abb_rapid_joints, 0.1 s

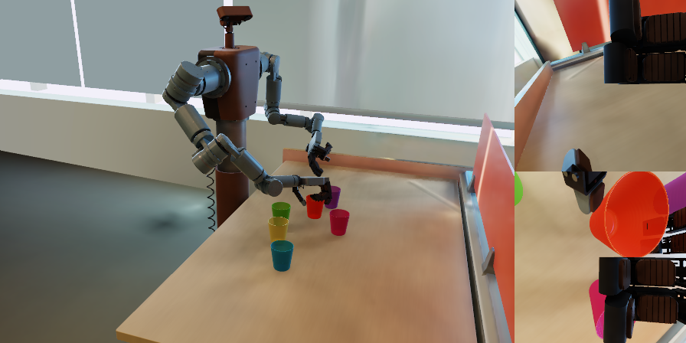R joints 143 -69 -23 53 -111 -41 -10, 437 -142 80, 7 -13 -99, -89 -46 0, 65, tips -68 -65 112, -91 -145 119, -65 -153 116, -14 -82 62, 6 -92 53. L joints -81 -73 -124 77 -77 -107 -1, 362 368 87, 83 32 -46, 31 -95 -11, 146, tips -81 47 121, -118 210 87, -92 222 82, -12 83 61, 8 92 53. Torso joints 217. Base. Head -31 54. Camera 893 -1813 842, -37 87 -34, 92 39 0
T_ROB_R: MoveAbsJ [142.9,-68.6,-22.8,52.7,-111.2,-40.5,-10.3], vmax, fine, tool0;
T_ROB_R: g_MoveTo 64.7;
T_ROB_R: Set_thumb [-67.9,-65.0,112.5];
T_ROB_R: Set_index [-90.5,-145.3,118.9];
T_ROB_R: Set_middle [-64.9,-152.6,116.1];
T_ROB_R: Set_ring [-14.1,-81.7,61.9];
T_ROB_R: Set_little [5.5,-91.8,53.0];
T_ROB_L: MoveAbsJ [-81.2,-73.4,-124.3,77.1,-76.9,-107.4,-0.9], vmax, fine, tool0;
T_ROB_L: g_MoveTo 146.2;
T_ROB_L: Set_thumb [-81.1,47.4,120.7];
T_ROB_L: Set_index [-117.9,210.1,87.0];
T_ROB_L: Set_middle [-92.3,222.2,82.3];
T_ROB_L: Set_ring [-12.1,82.5,61.1];
T_ROB_L: Set_little [8.3,91.8,52.9];
Set_torso [217.0];
Set_base [0.0,0.0,0.0];
Set_head [-31.2,54.4];

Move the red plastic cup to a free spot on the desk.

T_ROB_R: MoveAbsJ [142.2,-69.7,-23.5,50.3,-111.5,-41.7,-9.2], vmax, fine, tool0;
T_ROB_R: g_MoveTo 36.5;
T_ROB_R: Set_thumb [-68.7,-65.1,112.7];
T_ROB_R: Set_index [-90.9,-146.0,118.9];
T_ROB_R: Set_middle [-65.0,-152.9,116.1];
T_ROB_R: Set_ring [-14.1,-81.6,61.7];
T_ROB_R: Set_little [5.5,-91.8,52.8];
T_ROB_L: g_MoveTo 145.8;
T_ROB_L: Set_thumb [-80.6,47.0,120.7];
T_ROB_L: Set_index [-118.0,210.4,86.7];
T_ROB_L: Set_middle [-92.4,222.4,82.1];
Set_head [-31.1,54.3];
